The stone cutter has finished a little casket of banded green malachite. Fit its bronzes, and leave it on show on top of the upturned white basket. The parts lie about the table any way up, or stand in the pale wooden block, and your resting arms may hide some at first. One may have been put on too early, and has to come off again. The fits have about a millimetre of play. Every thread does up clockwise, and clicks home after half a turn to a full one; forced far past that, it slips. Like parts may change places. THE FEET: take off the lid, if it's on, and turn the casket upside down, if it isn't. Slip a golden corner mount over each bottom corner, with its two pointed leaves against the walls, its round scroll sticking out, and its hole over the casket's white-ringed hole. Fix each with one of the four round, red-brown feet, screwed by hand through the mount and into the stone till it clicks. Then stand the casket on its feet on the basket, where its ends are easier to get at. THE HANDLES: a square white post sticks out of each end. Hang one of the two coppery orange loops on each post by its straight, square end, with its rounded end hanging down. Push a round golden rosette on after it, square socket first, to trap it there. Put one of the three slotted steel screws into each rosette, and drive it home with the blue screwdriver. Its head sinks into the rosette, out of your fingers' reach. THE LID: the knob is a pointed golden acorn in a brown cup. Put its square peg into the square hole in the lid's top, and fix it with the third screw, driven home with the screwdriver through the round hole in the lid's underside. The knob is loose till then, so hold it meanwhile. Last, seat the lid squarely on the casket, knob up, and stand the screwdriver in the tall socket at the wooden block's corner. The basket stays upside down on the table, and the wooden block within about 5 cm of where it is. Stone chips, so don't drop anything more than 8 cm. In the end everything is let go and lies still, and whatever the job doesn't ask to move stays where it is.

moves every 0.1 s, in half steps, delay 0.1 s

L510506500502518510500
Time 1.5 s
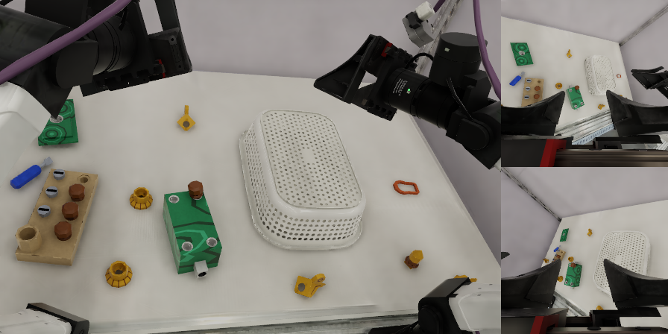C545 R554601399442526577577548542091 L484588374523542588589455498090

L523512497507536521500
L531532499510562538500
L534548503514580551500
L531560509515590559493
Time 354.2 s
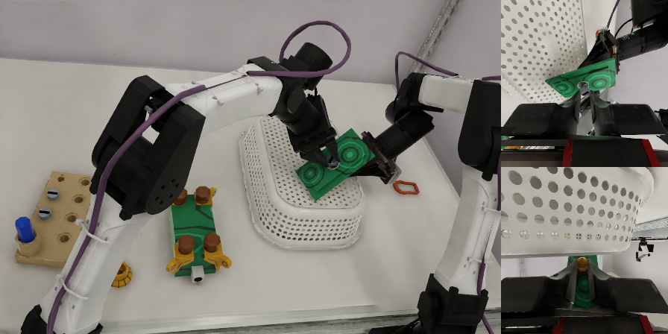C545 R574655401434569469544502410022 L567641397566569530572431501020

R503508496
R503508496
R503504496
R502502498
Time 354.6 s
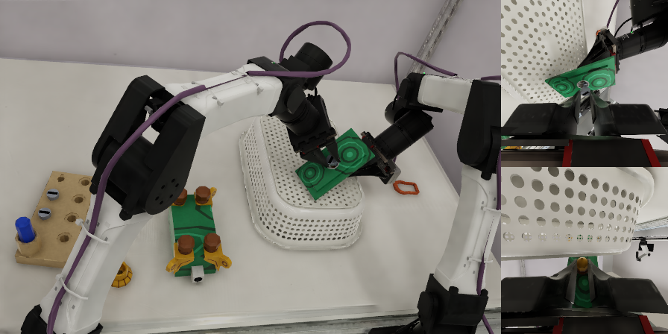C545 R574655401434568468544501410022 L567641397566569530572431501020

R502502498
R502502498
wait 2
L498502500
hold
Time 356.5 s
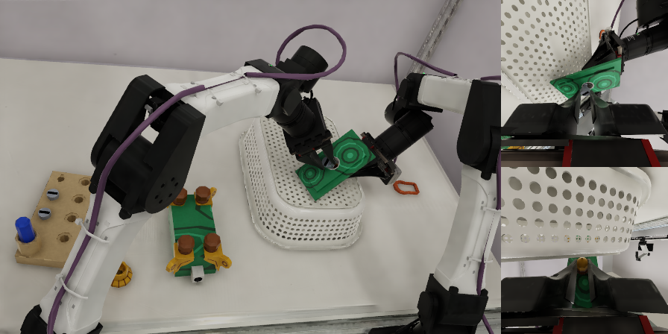C545 R575656401435569468544500410022 L565643398565570530573431502020

R498496500 L500486498
R498496500 L500486500
L500488500
L500492500
L500496500
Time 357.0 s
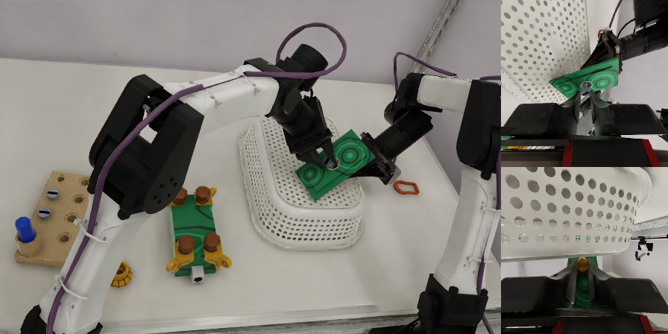C545 R574656401435569467545500411022 L565642397566569530572431501020

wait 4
R498496500
R496494499
R494492499
R494490497
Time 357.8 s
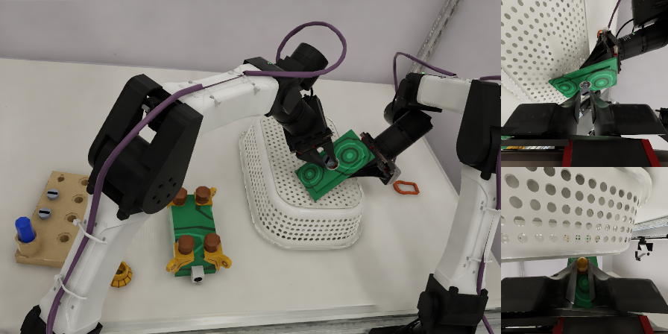C545 R574656400435569467545500411022 L565642397566569530572431501020

R494490497
R494490497
R494490497
R496492497
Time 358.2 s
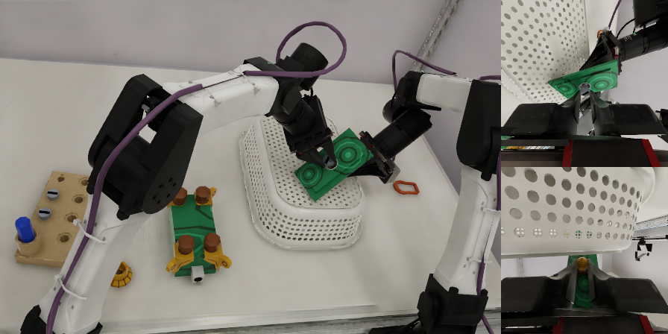C545 R573655400435569467545500411022 L565642397566569530572431501020

R496494497
R496496497
R498496498
R498496498
R498496498
R498496498
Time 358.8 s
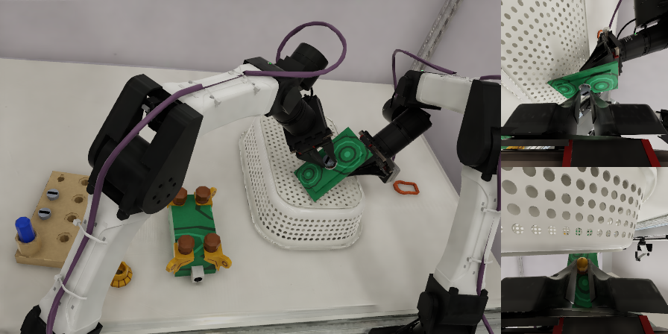C545 R573654400435569468545500411022 L565642397566569530572431501020

hold
hold
hold
hold
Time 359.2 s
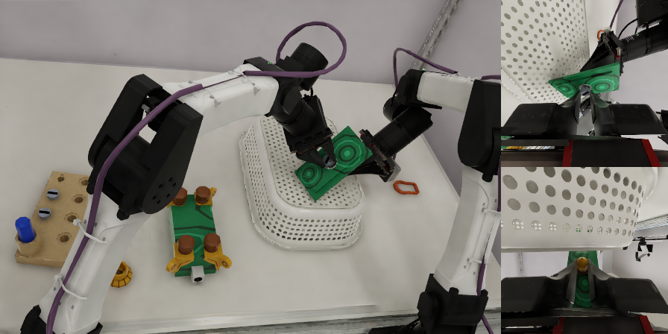C545 R573654400435569468545501411022 L565642397566569530572431501020

hold
hold
hold
hold
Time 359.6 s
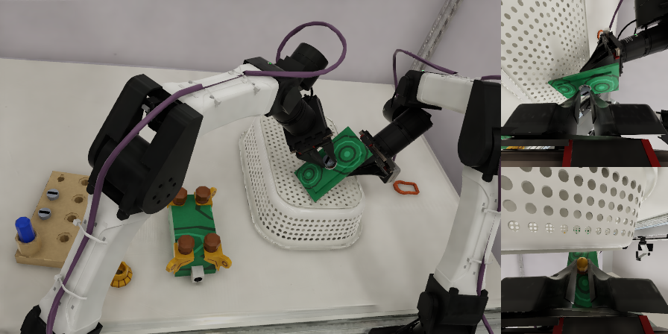C545 R573654400435569468544500410022 L565642397566569530572431501020

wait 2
R498498500
R496496499
R494494499
R494492499
R494492499
R494492499
R496494499
R496496499
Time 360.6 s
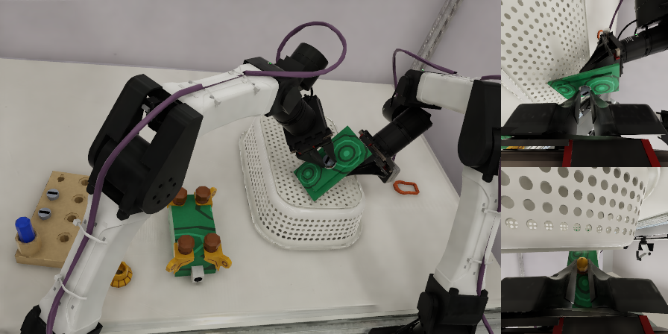C545 R572653400435569468544500410022 L565642397566569530572431501020

R498496500
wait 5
R500498500
R498496500
R498496500
R498494500
R498494500
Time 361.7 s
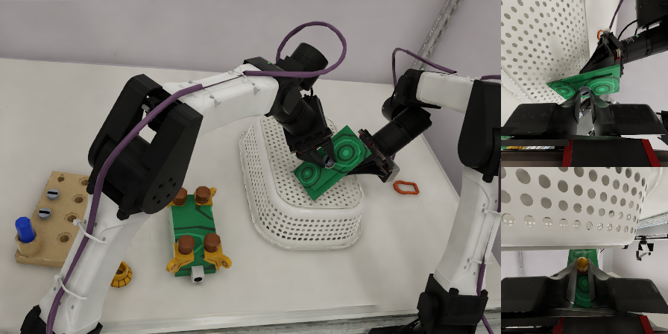C545 R572653399435569468544500410022 L565642397566569530572431501020

R498496500
R498496500 L500500500500498500527
R498496500 L500500500500498500527
L500500500500498500525
R498496500
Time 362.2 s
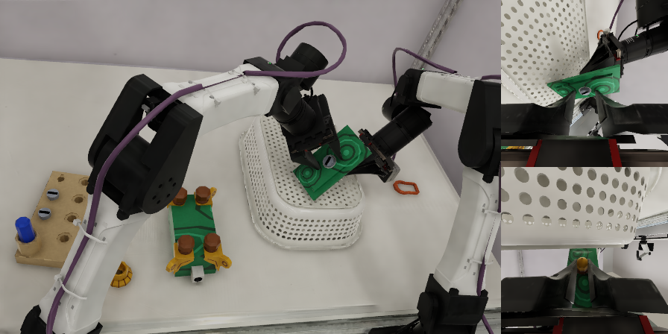C545 R572653399435569468544500410022 L565641397566569530572431501046

R498496500
R498496500
hold
hold
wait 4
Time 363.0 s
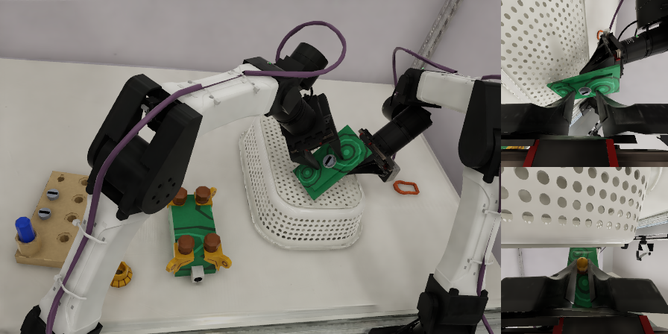C545 R572652399435569468544500410022 L565641397566569530572430501046

hold
L493498495
L487494492498502502500
L474480486
L465468480
R501502504 L461468478
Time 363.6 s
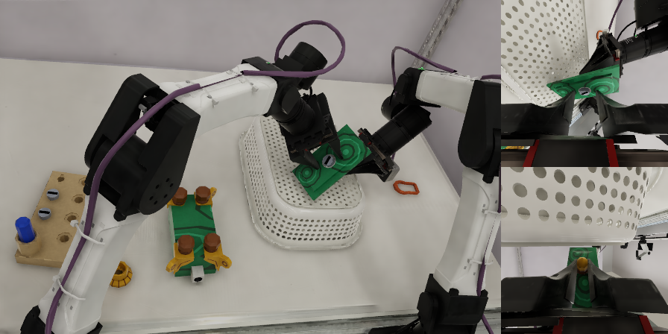C545 R571652399435569467545500411022 L564640397566568531571430501046

R503506505 L461468480
R505508505 L453486475495504507500
R505508505 L444506467492506513500
R505508505 L402524450484506524500
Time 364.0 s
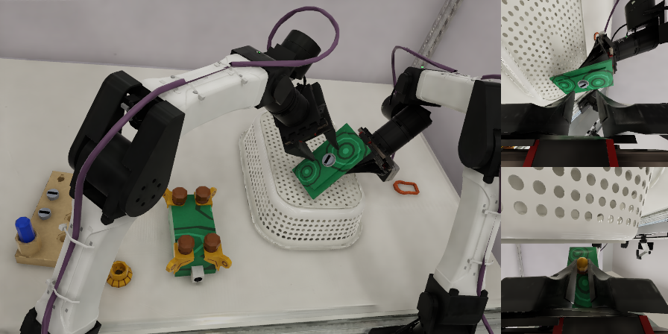C545 R571651399435568467545500411022 L559635395566568533571430502046

R503508505 L370528439481504529500
R503508505 L339524428479504533500
R503508505 L326518422478504535500
R503508505 L324518420478504537500
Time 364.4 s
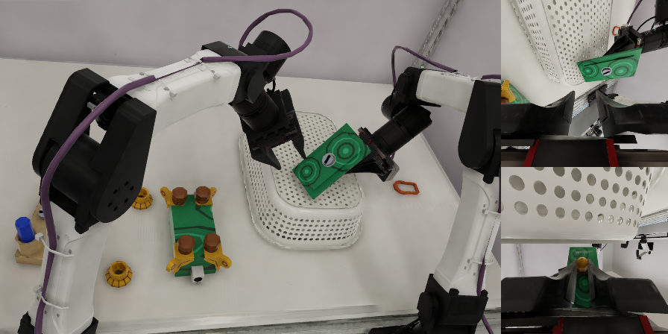C545 R571651399434568467545500411022 L539638389556577529579439509046

R504506503 L325524416476506537500
R502506500 L325532414474506538500
R502506500 L325534412472506538500
R502506500 L325530412472508538500
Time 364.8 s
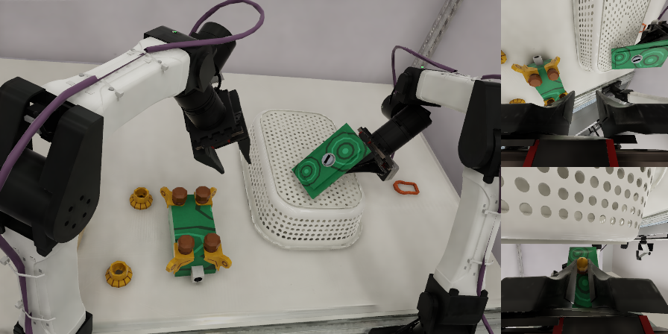C545 R571651399434568468545501411022 L517638382545585527585450515046

R502506498 L328526410472508538500
R502504498 L328524410470510536505
R500504498 L328524408470510536505
R500504498 L328524406468510536500
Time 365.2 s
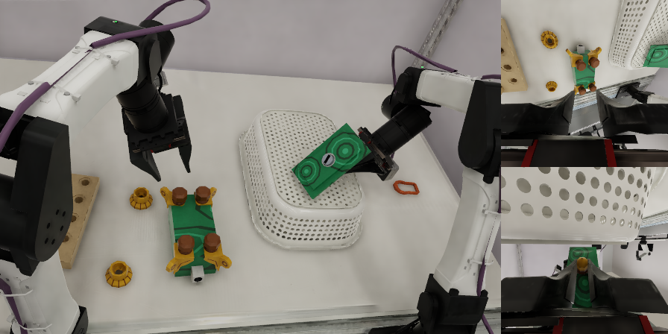C545 R571651399435569468545501411022 L487641374528593522592467522050

L330522407468510536500
L334520407468510534500
L336518410469510532500
L339518414469508530500
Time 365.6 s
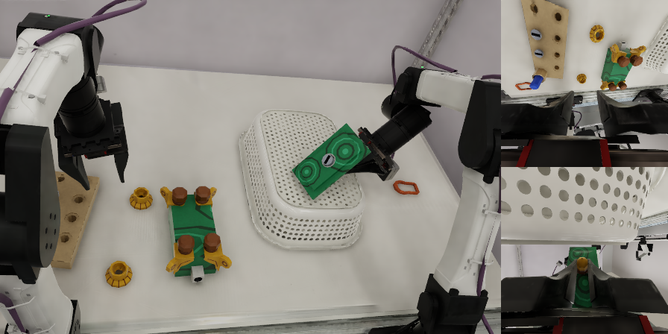C545 R571652399435569468545501411022 L461644366512598516595484529050

L343516419469506528500
L381526433475504518500
L417540447478502511500
L466546456478506501500
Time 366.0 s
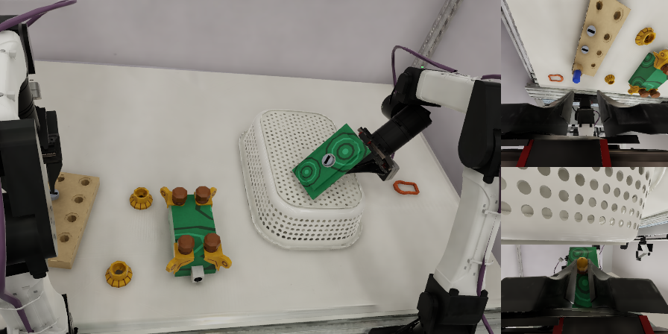C545 R571652399435569468545501411022 L440646360499599511594497535050

L493542469481506495500
L505528479485508494500
L505518483487506494500
L504512485487504494500
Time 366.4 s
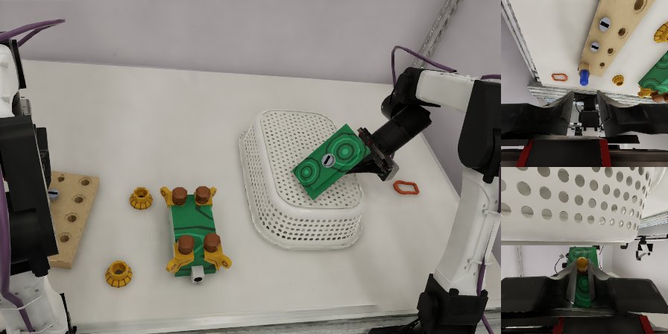C545 R571652399435569468545501411022 L438651357498600507594500534050

L504508485487504494500
L505508483487504494500
L505508483487504494500
L505508483487504494500
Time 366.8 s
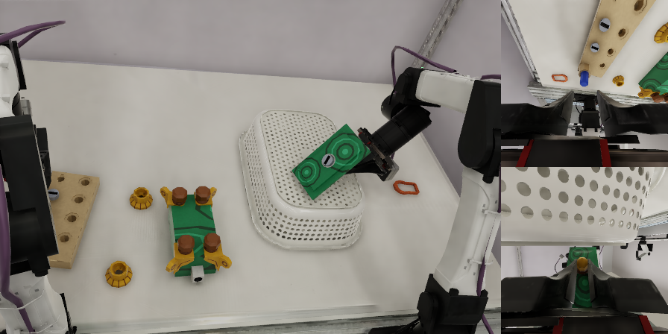C545 R571652399435569468545501411022 L438652357498600507594500534050

L505506483489504494500
L504502485490502496500
L504498488
L503496494
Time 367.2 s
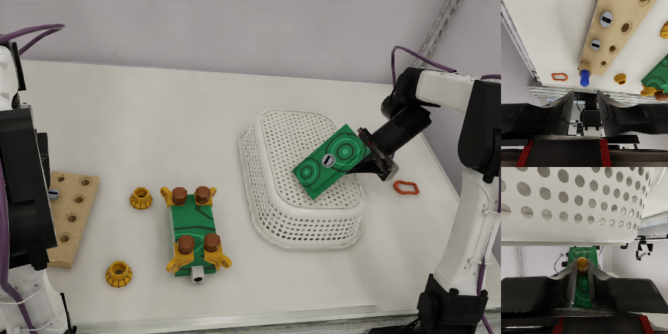C545 R571652399435569468545501411022 L438653355500600502595500532050

hold
hold
L499498504
L499498506
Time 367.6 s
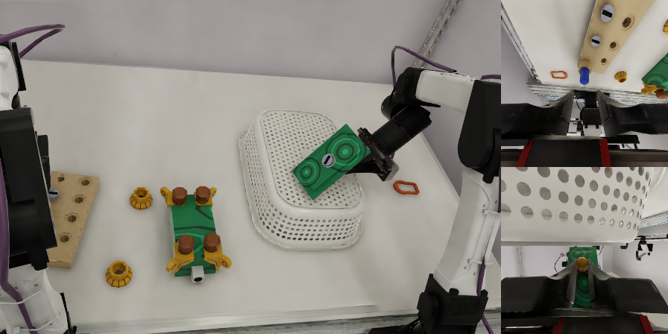C545 R571652399435569468545501411022 L438653354500600501595500532050

L499498506
L499498506
L499498506
L499498506
L499498506
L499498504
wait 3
L495512503505514497500
L493526507505526495500
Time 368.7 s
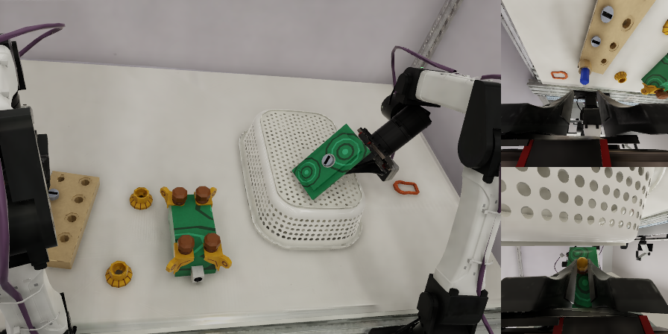C545 R571652399435569468545501411022 L438652355500600501595500532050

L495538507505524497500
L497550506505514497500
L500556502503506496500
L502556502
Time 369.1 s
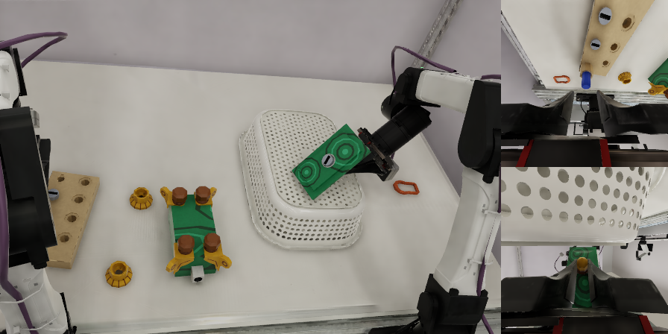C545 R571652399435569468545501411022 L437657355500600502597500524050

L502550502503502496500
L504548499
L505538497499502496500
L505530495499502496500
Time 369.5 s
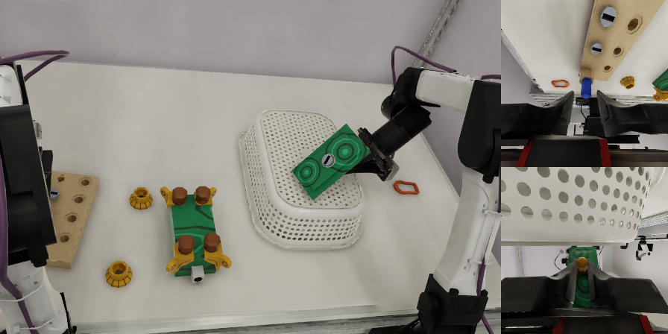C545 R571652399435569468545501411022 L437662355500600501597500524050

L505522495
L505518495
L505516493
L505514495
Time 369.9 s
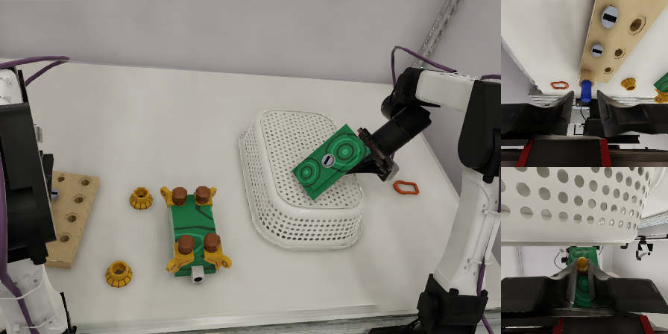C545 R571652399435569468545500411022 L437663355500600501597500524050

L505514495
L505514493
L505510495
L504506499
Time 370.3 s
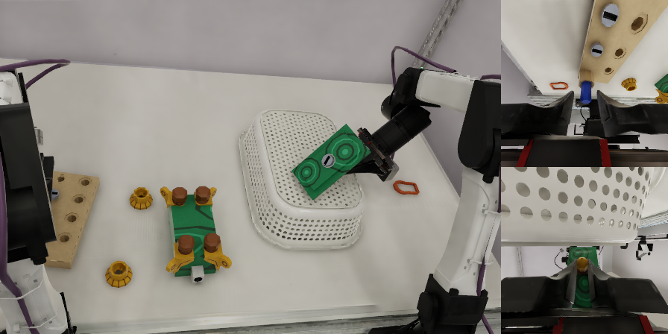C545 R571652399435569468545500411022 L438665354501600500597499524050

hold
hold
hold
hold
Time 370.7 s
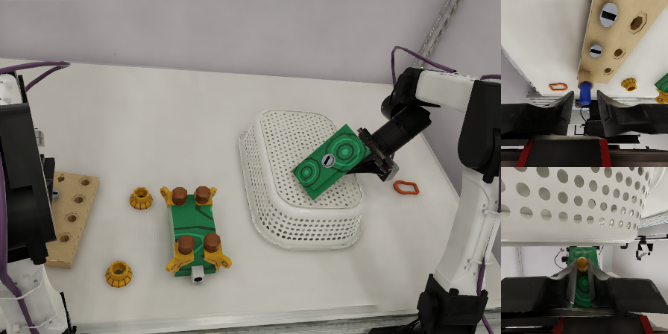C545 R571652399435569468545500411022 L438665354502600501597498523050

hold
L500500498498500500460
L500500498500500500460
L500500498500500500461
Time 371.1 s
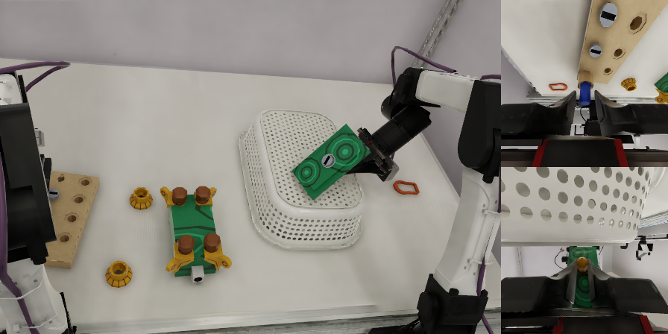C545 R571652399435569468545500411022 L438665354502600501597498523030

L498500498500500500480
L498500498500500500480
L498500498500500500480
L504488488494500499490
L507476481490500496490
L512448478491498495490
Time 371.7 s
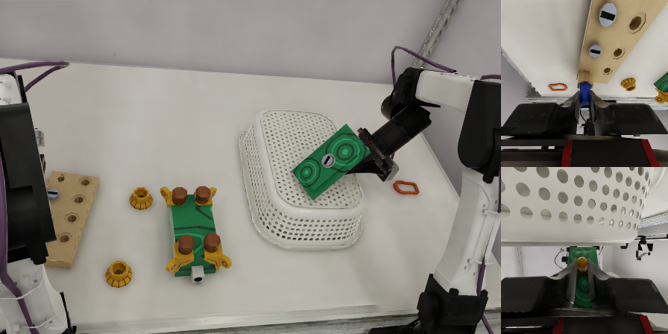C545 R571652399435569468545500411022 L438665354503600501597497523021

L514420478491496495490
L530400490495490491490
L549394500498484488490
L591400516503476478490
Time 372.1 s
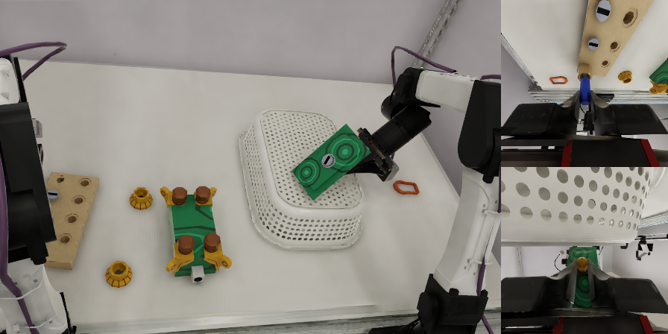C545 R571652399435569468545500411022 L439657354504600499597496525021

L625406530504470472490
L663412546508466463490
L678416552508462459490
L682418555509460457490
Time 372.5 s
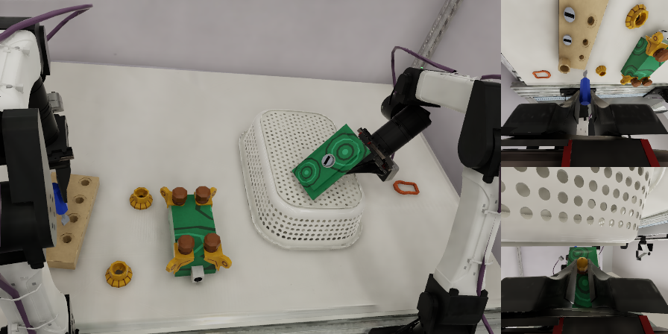C545 R571652399435569468545500411022 L454645360514599504594485532021

L681420557507460457490
L681420561507460457490
L682420565507460457490
L681422571507462455490
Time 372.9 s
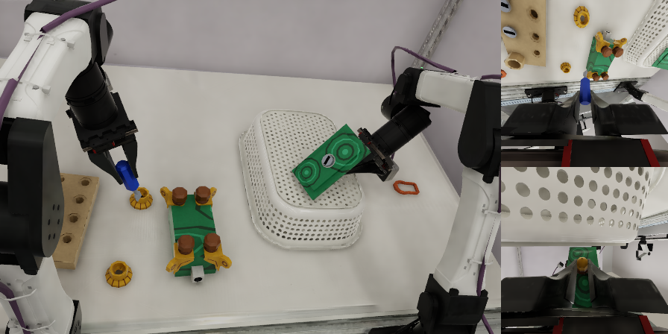C545 R571652399435569468545500411022 L480635367530595511585468542021

L684420581511462453490
L685420588516462452490
L688420590518464450490
L692426591518464448490
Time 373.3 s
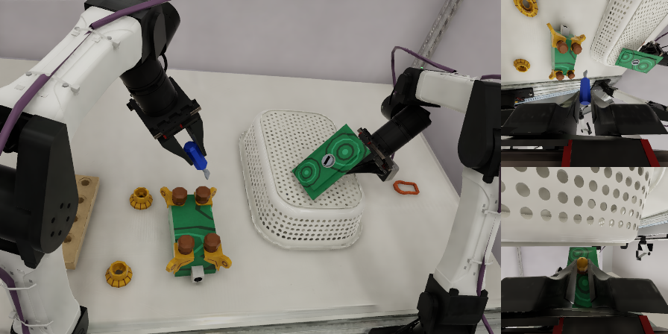C545 R571652399435569468545500411022 L508627377546587520571451551021

L694430593519466446490
L693440587519468446490
L690446580520472448490
L658470565519480458490
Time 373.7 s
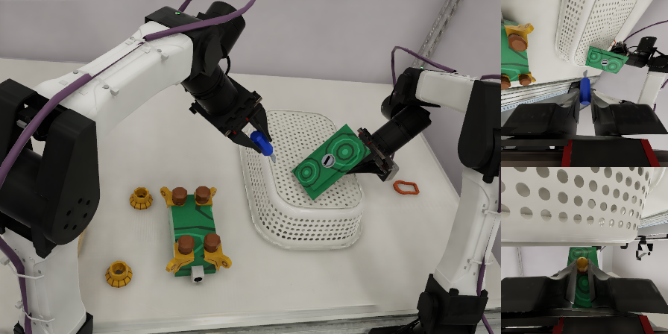C545 R571652399435569468545500411022 L535624385558576529554437556021

L625492552515486470490
L577510536509490481490
L547522522504494490490
L530510513503496494490
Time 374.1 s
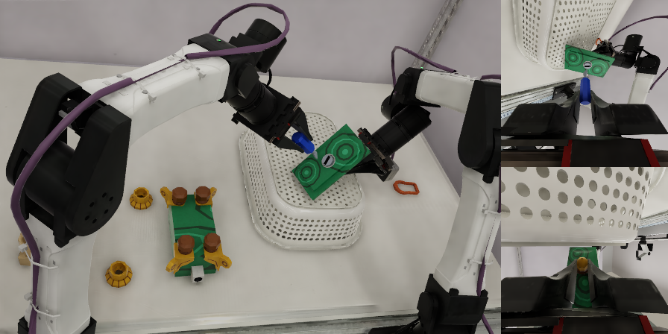C545 R571652399435569468545500411022 L547627389563571533547432556021

L525494510505498493490
L525484510507498493490
L523482508507500493490
L523482506505500493490
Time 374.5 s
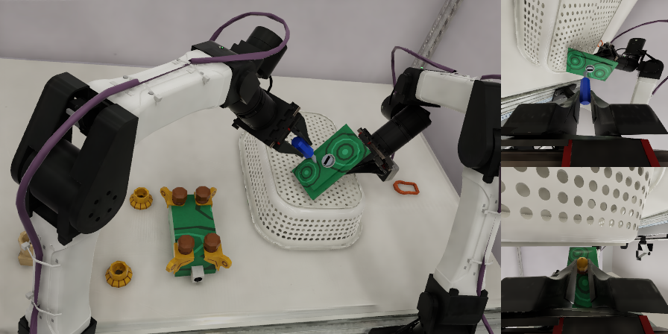C545 R571652399435569468545500411022 L548630390562571533547433557021

L523484506505500493490
L521484505505500493490
L515484506505498495490
L507486507505498497490
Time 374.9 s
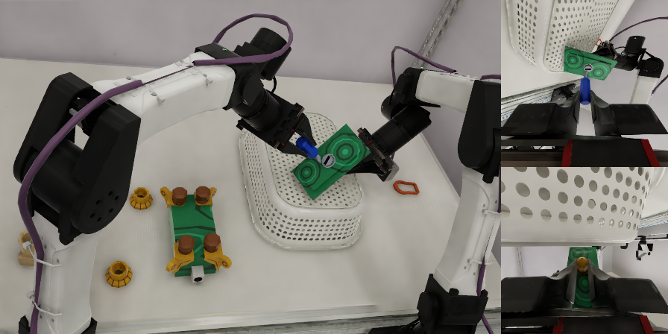C545 R571652399435569468545500411022 L550629390563570533546431556021

L503488507
L501490504
L500492502
L500494502
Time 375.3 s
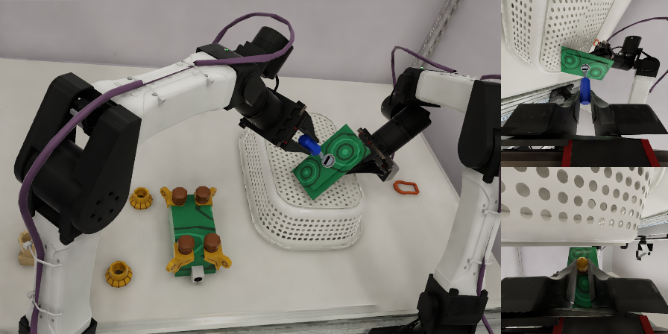C545 R571652399435569468545500411022 L551628391564569535545430556021

hold
hold
hold
L498504498
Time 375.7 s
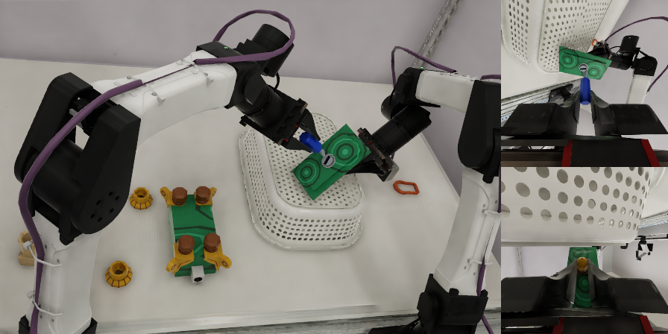C545 R571652399435569468545500411022 L551627391564568535544429555021

L498504498
L495510495522526516490
L491514493546550529490
L491512495568572543490
L491508495581584549490
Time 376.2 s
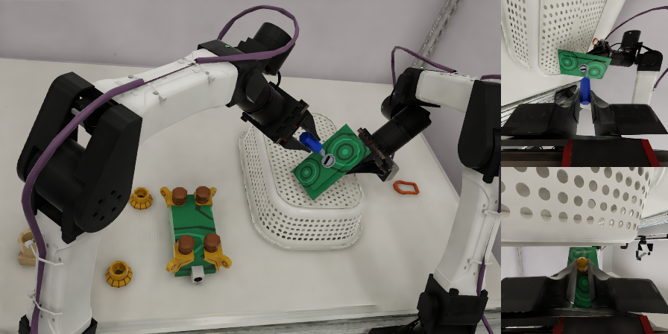C545 R571652399435569468545500411022 L551627391564568536557426537021

L499502496572576544490
L501500494561564536490
L503506494539540522490
L503510492522524512490
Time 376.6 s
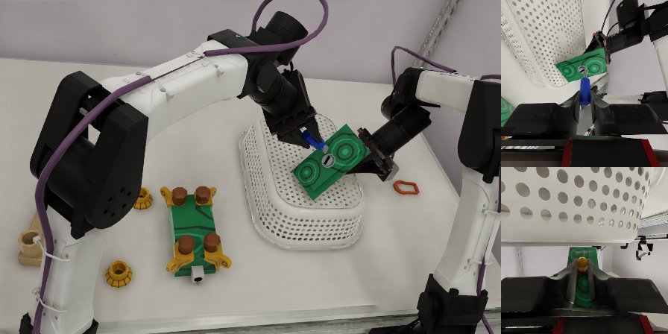C545 R571652399435569468545500411022 L553625391565566537572431494021

L499516492511514506490
L500520490507510505490
L498520490505508505490
L498516490504506503490
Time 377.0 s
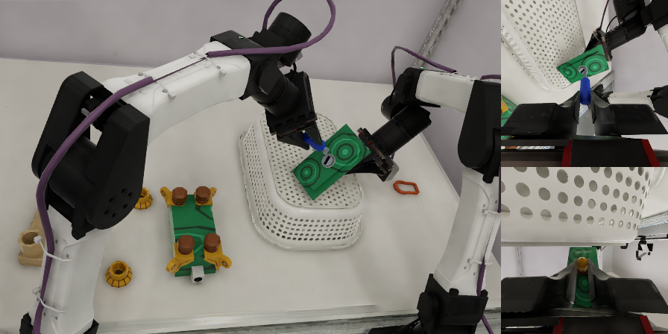C545 R571652399435569468545500411022 L553626391566566537574433489021

L499510494504506503490
L499506496504504501490
L497506493504504501490
L497506493
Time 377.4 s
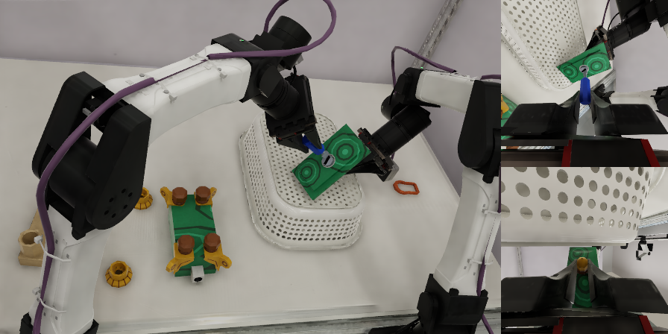C545 R571652399435569468545500411022 L553627391565566536574434488021

L497504493
L499494496
L500486498
L500486498
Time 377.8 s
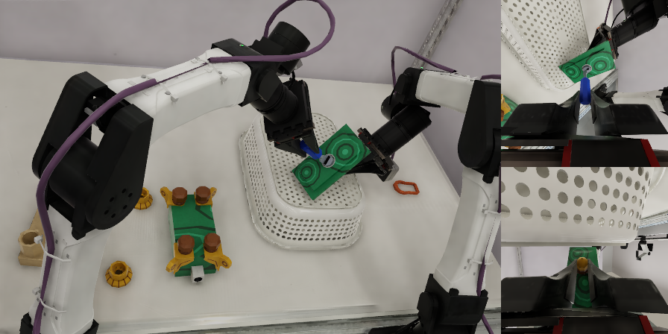C545 R571652399435569468545500411022 L553630390565567536575435487021

L499488496
L499488496
L499492496
hold
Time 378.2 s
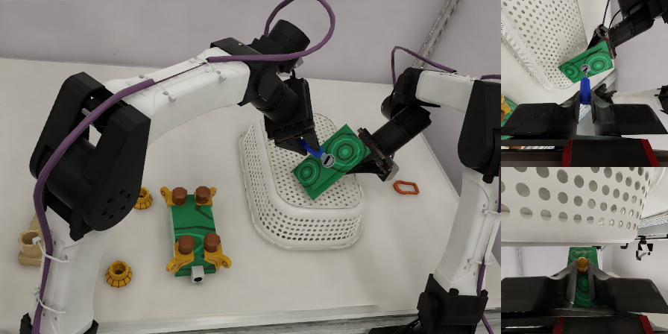C545 R571652399435569468545500411022 L552628390566566537574434485021

hold
L500506500
L500504500
L500504500
L500504500
L500504500
L500504500
L500504500
L500504500
L504506501
L506508503500500500490
L506512501
L506516499
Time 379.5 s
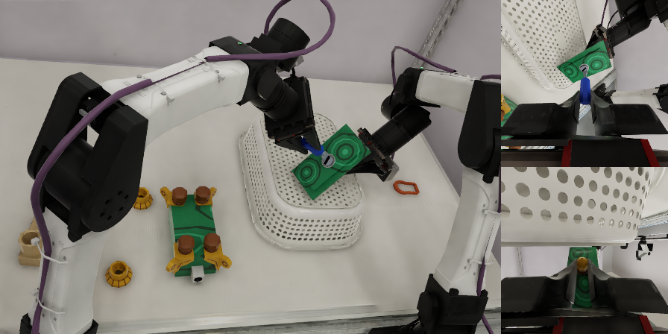C545 R571652399435569468545500411022 L552628390566565537574434485021

L506516499
L504508501
L504500503
L503498505
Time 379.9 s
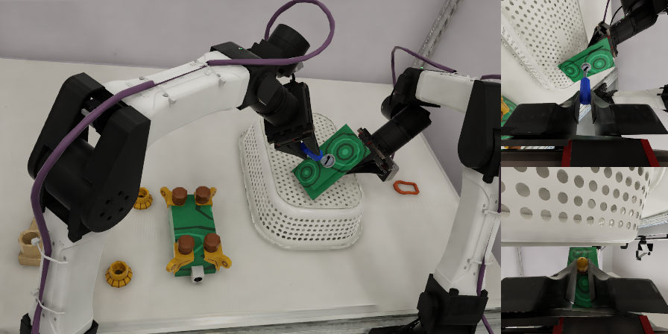C545 R571652399435569468545500411022 L553630389566566536574434485021

L504498503
L504500503
hold
hold
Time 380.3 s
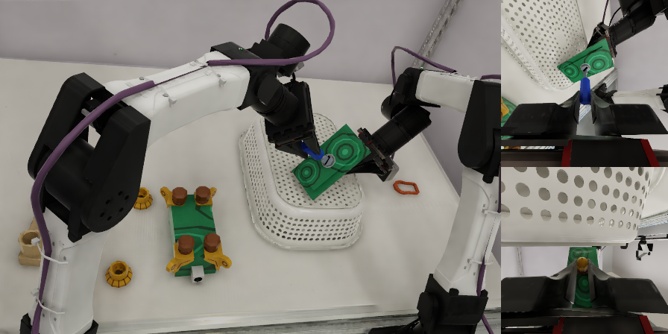C545 R571652399435569468545500411022 L553630389566566536574434485021

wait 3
L499502504
L501502504
L505504507
L507508509500500500490
L507508509
L509510509
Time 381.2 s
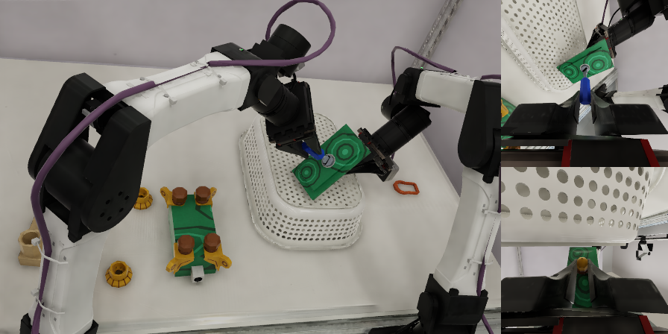C545 R571652399435569468545500411022 L553629390566565537573434484021

L507512509
L507512507
L505514507
L505514507
